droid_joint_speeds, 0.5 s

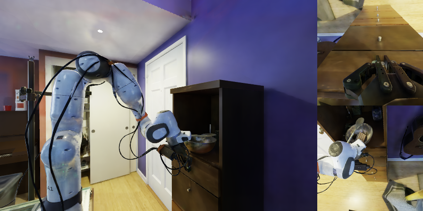R joints 2 5 -9 -145 0 173 -7, 559 -75 147, 41 -6 -91, -1 100 -7, 15. Camera 110 -629 493, 44 90 0, 90 -44 0

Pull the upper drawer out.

[0.01, 0.00, -0.01, 0.00, 0.00, 0.00, 0.00, 0.83]
